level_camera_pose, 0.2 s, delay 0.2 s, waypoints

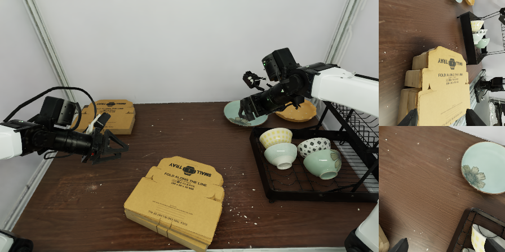R 190 441 592, -29 78 56, 89 1 45, 81. L -207 475 453, 80 55 25, 60 -76 -23, 53. Camera 654, -1 65 76, 100 2 0
R548610398471578556589501545081 L448619363580555525560424477053

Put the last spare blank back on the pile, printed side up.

R547610398471578555589501545080 L436613357573559533565424492060
